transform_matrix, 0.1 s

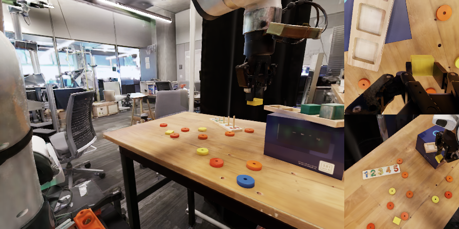R 561 -87 171, 4 2 -100, -96 28 -3, 32. Camera 62 -304 232, 63 75 -21, 76 -65 -3
matrix: -0.278 -0.960 0.038 0.561 -0.960 0.279 0.017 -0.087 -0.027 -0.031 -0.999 0.171; gripper: 0.032

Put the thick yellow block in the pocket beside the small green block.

matrix: -0.424 -0.906 0.004 0.594 -0.906 0.424 -0.003 -0.135 0.001 -0.005 -1.000 0.190; gripper: 0.000
